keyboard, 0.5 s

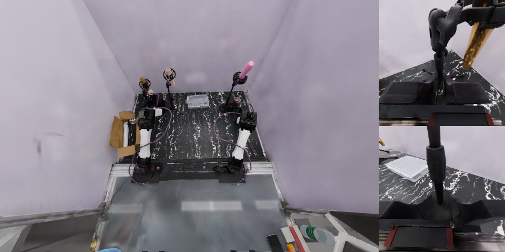R 324 932 760, -57 1 82, 82 2 57, 53. L -400 880 783, -88 0 47, 47 0 88, 13. Camera 977, -2 87 50, 100 2 0

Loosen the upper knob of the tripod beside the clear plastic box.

L> r41 w1 i2 l1 x13
